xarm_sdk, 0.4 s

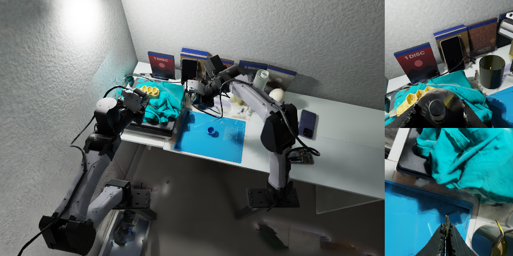R 373 16 176, 7 60 -80, 100 -1 8, 5. L 311 204 290, 85 -44 -28, -51 -84 -22, 31. Camera -160 31 946, 47 -1 -88, -1 -100 0
right.set_servo_cartesian([372.8, 15.8, 176.3, 174.3, -36.5, 93.0])
right.set_gripper_position(49)
left.set_servo_cartesian([311.3, 203.9, 290.2, -142.2, -69.4, -67.2])
left.set_gripper_position(282)

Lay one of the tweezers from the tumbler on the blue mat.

right.set_servo_cartesian([336.9, -3.0, 144.4, 175.5, -25.1, 90.6])
right.set_gripper_position(8)
left.set_servo_cartesian([311.0, 203.9, 290.0, -142.4, -69.4, -67.0])
left.set_gripper_position(255)
